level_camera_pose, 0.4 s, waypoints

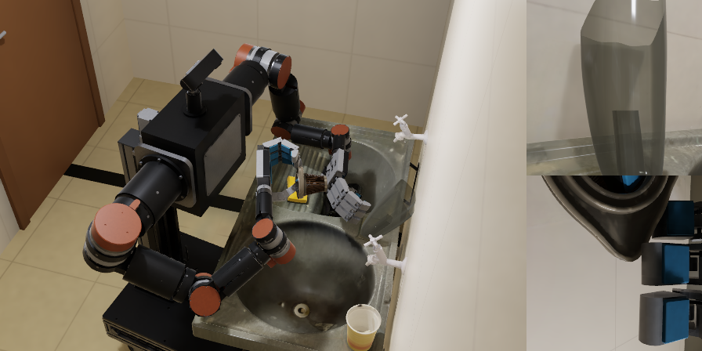R 117 1345 1443, 99 1 10, 8 58 -81, 6, tips -99 -70 133, -89 -96 125, -56 -98 107, -29 -109 98. L 333 1610 1586, 89 40 -23, 0 -51 -86, 129, tips -103 40 146, -149 193 134, -118 207 134, -87 221 133. Base. Head 0 43. Camera 1720, 0 69 73, 100 0 0
R529836611599501510508558419006t500500500i500500500m500500500r500500500 L583902646589540477500449414129t500500500i500500500m500500500r500500500 B500500500 E500500

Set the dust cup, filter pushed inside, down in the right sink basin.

R529836611599501510508558419004t500499499m500500501 L583902646589540477501449414133i500499500m500499500r500499500 B507483484 E500499
